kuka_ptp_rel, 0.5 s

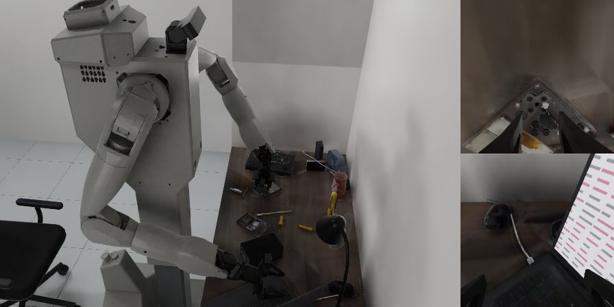R joints 26 -3 -1 97 -4 -1 0, 452 -246 115, 94 -1 -35, -1 -100 0, 89. L joints 37 62 -90 -89 -5 25 39, 371 373 24, -1 1 -100, -100 8 1, 32. Torso joints -114. Base. Camera 376 -1240 1334, -8 82 -56, 100 10 0

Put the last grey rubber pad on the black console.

L: PTP_REL {A1 -0.37, A2 -0.44, A3 0.21, A4 0.82, A5 0.24, A6 -0.64, A7 -0.86}
L: GRIP(32.1)
